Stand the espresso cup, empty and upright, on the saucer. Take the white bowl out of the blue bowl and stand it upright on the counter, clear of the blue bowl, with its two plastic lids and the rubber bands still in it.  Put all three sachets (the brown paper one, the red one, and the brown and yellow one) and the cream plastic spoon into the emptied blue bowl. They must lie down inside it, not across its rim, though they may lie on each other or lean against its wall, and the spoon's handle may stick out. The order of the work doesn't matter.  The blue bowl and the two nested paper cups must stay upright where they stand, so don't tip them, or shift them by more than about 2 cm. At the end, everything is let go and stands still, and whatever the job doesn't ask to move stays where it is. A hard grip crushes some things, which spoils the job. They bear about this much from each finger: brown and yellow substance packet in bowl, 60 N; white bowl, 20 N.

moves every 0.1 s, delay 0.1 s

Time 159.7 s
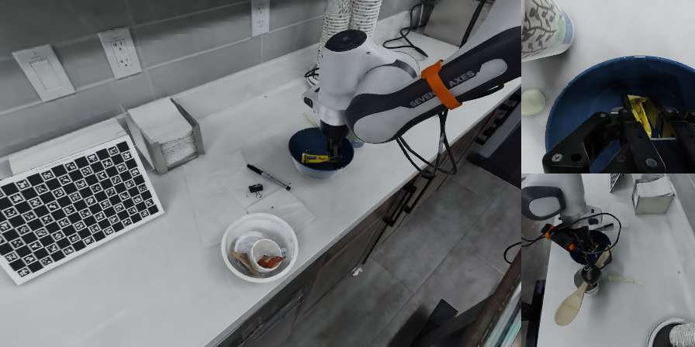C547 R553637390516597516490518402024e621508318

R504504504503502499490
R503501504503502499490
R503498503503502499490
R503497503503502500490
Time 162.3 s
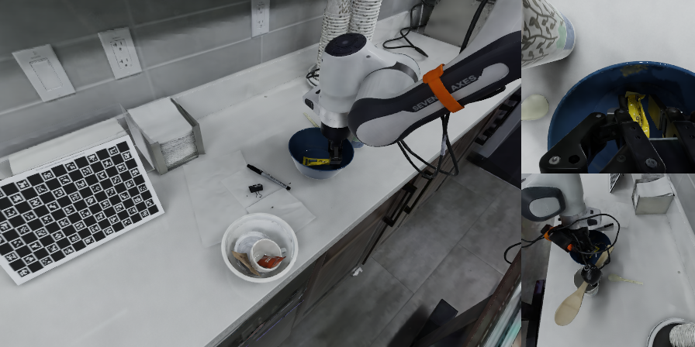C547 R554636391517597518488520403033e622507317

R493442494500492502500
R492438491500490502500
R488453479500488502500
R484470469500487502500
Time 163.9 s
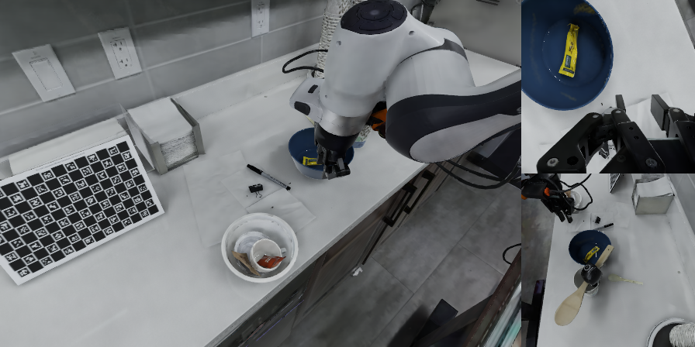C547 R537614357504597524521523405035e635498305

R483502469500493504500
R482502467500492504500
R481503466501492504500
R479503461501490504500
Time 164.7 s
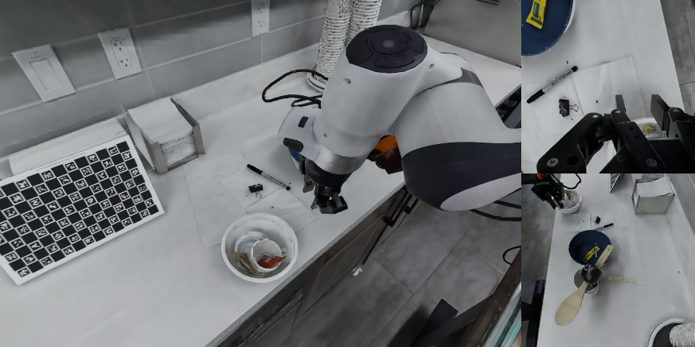C547 R527614337497597525535524410035e635498301

R482504468500493504500
R480505467500493504500
R478505466500492504500
R476506463500491504500
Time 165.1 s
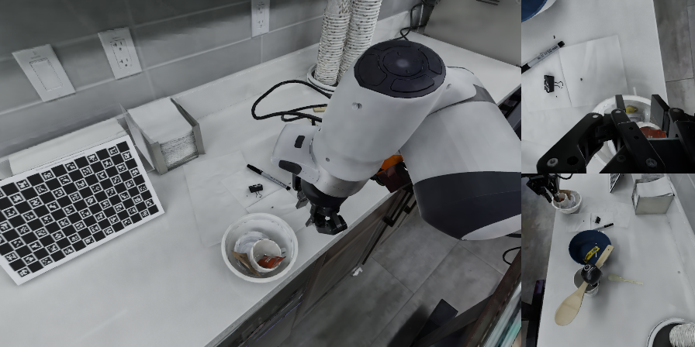C547 R523613327492597525542526413035e635498299

R479507469499493503500
R479507472499494503500
R479507477499495503500
R479507479499495503500
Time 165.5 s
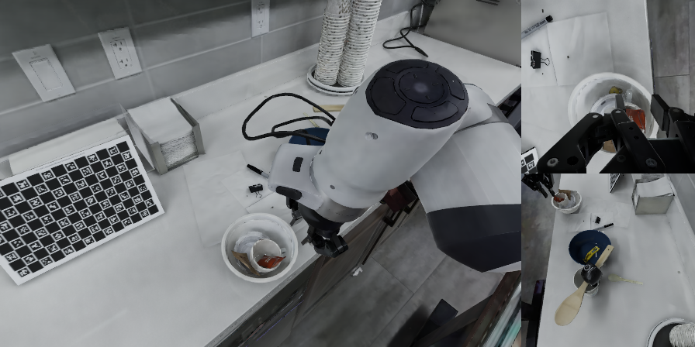C547 R520613317489596525548527417035e634498298

R479506481500496502500
R480506483500496502500
R480506486499497502500
R481506487499498502500
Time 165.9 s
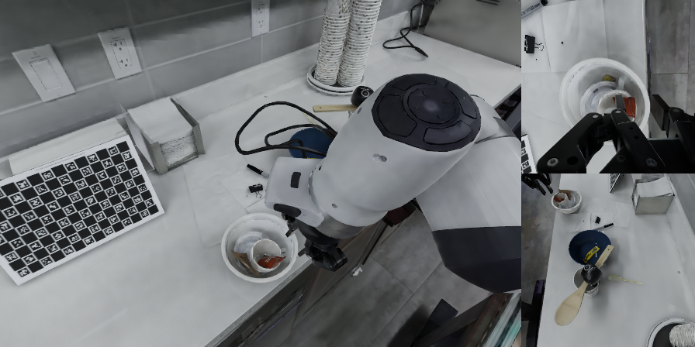C547 R517614312487596525552528419035e633499297

R482506489
R482506488499498502500
R482506488499498502500
R484506491
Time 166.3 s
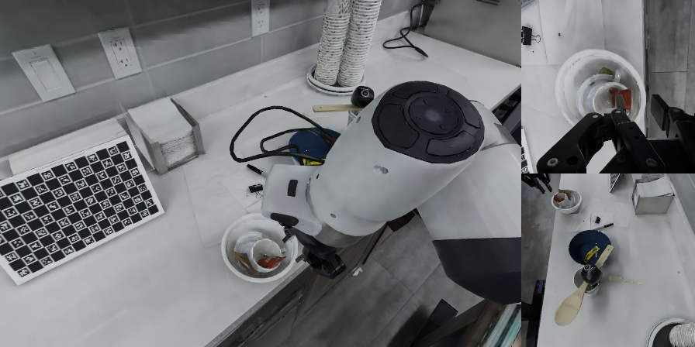C547 R516614309486596524553528420035e632499297

R485506493
R486506496
R486506497
R486506497
R486506497
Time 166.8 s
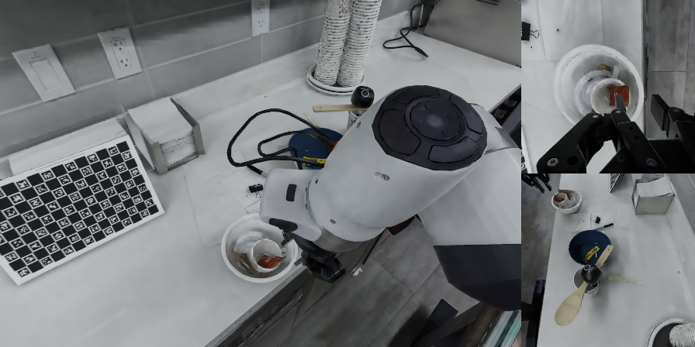C547 R515614308485596524554528421035e631499297

R488506497
R492505498
R495502500
R498500501
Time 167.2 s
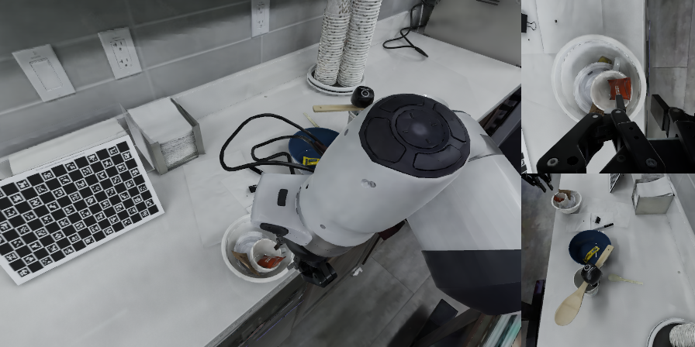C547 R512615307484596523554528421035e629500297

R501498502
R502498501
R503498501
R503498500
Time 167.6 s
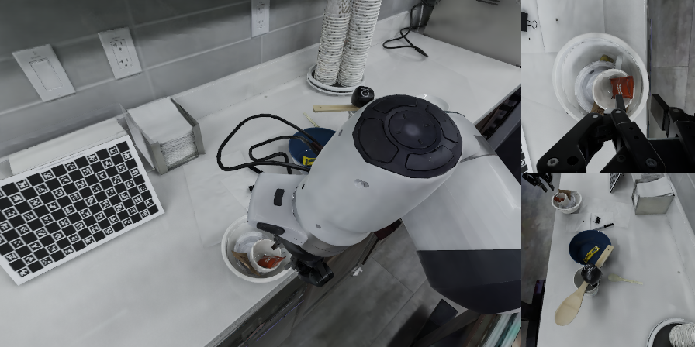C547 R511615307484596523554528420035e628501297

R503498500
R503498500
R503498500
R503498500
R503499500
R503500500
R503501500
R503501500
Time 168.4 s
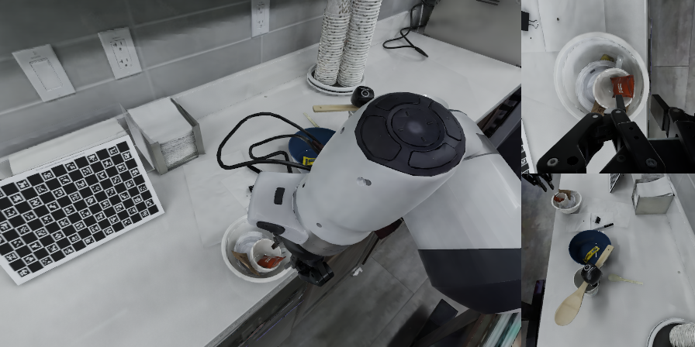C547 R511615307484596523553528420035e628500297

R503501500
hold
hold
hold
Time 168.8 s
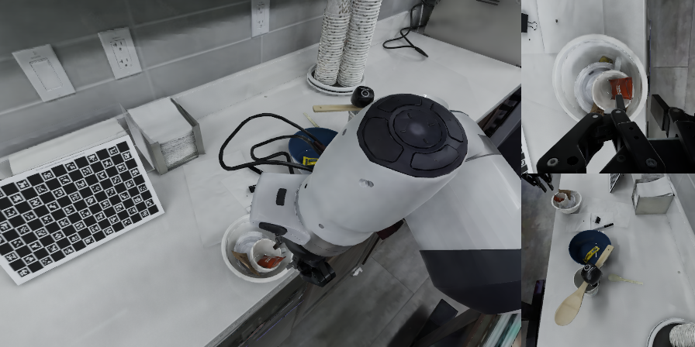C547 R512615307484596523554528420035e629500297

hold
hold
R498510503500501500485
R497517505501502500485
R496519505500503501488
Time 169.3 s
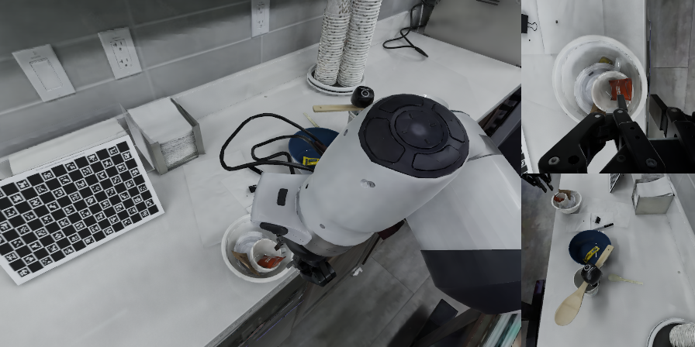C547 R512616308484596524553529420027e629500297

R493522504
R492522504
R492518503
R492516503
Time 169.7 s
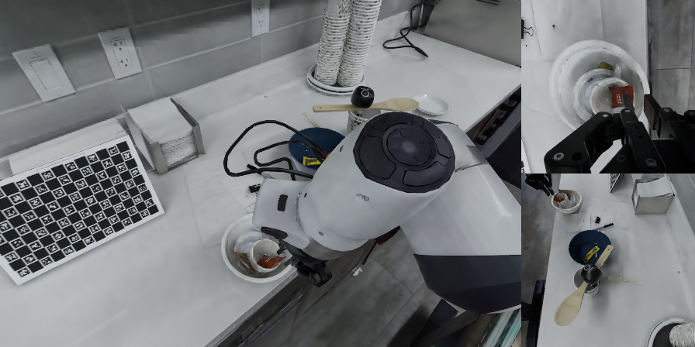C547 R513620309484596525552529420020e627501297

R492515502
R492514502
R492515503
R491515503
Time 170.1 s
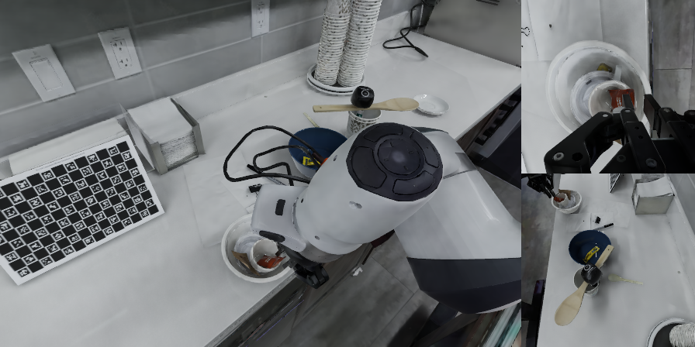C547 R512623310484596524552529420020e625502298

R491515503
R492513503
R492510502
R492507502
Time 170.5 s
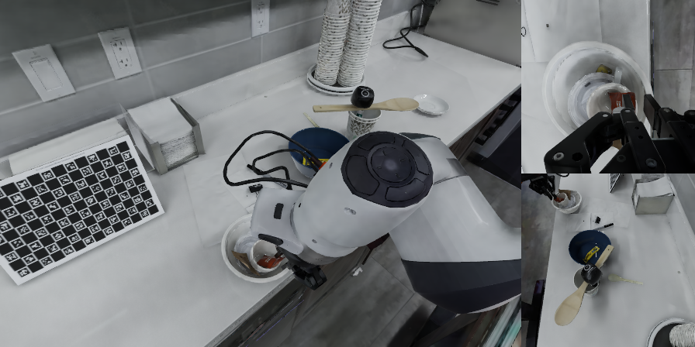C547 R512626310485596524552529420020e624503298

R492506501
R492505501
R493505502
R493504502
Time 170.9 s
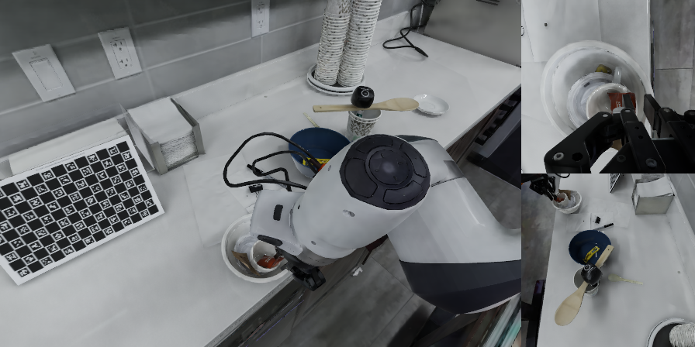C547 R511626310484596524552529419020e623503298

R494502502
R496500501
hold
hold
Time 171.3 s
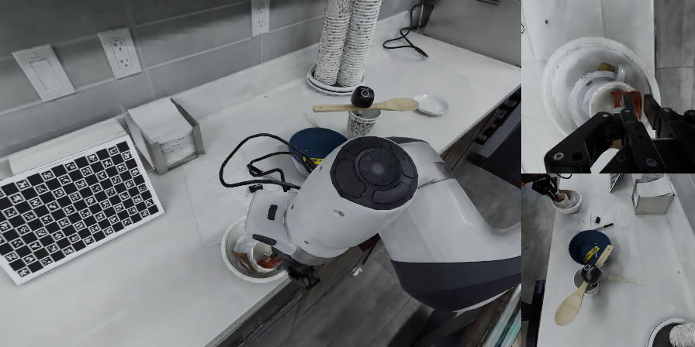C547 R510627311484596524551529419020e621504298

R502499499
R502499499
R502499499
R502499499
R502499499
R502499499
R502499500
R502499500
R502499501
R502499501
R502499500
R502499500
R502499500
R502499500
R502499500
R502499500501500499480
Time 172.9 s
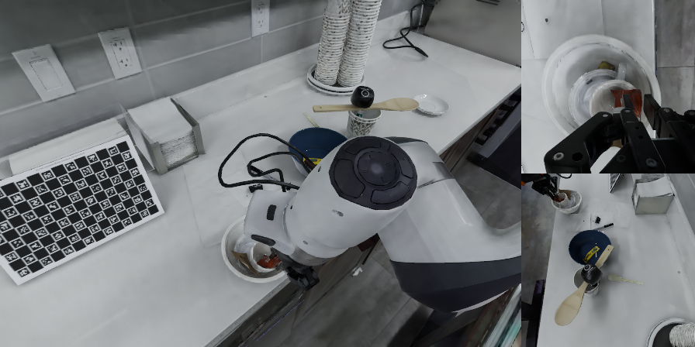C547 R509627311484596524551529419020e621504299

R502500500501500499480
R501500500500500500483
R500500500500500500493
R500500500500500500495
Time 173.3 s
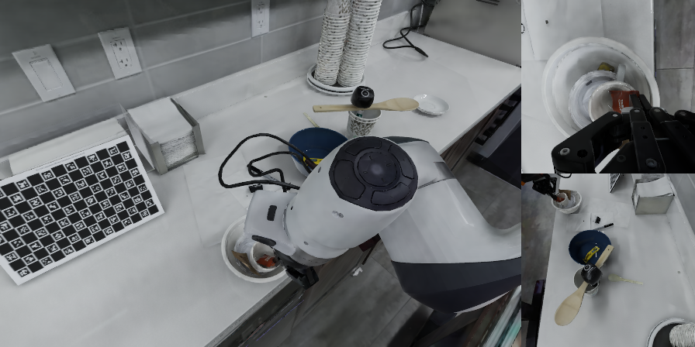C547 R510627311485596524551529419004e621504298

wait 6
R503493499
R506486497
R513470493
R520457489
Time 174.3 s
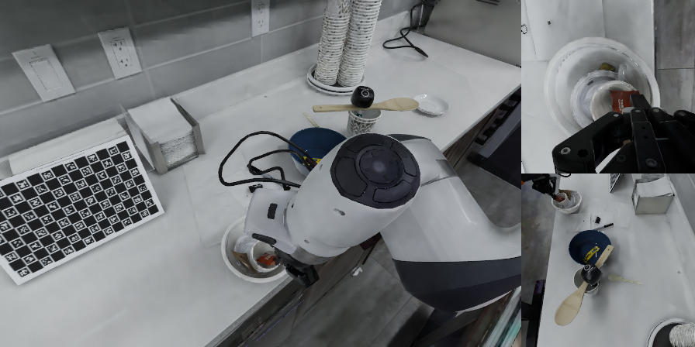C547 R510625311485596525551529419003e623503298

R526451490
R530450493
R531465510499502500497
R530481525500505500497
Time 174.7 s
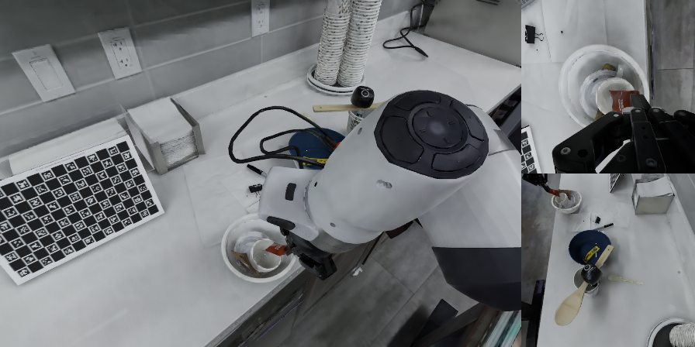C547 R515612309484595527550531419003e632499297

R526494531500506500497
R523503538501507500497
R520505541501508501497
R519505543502508502497
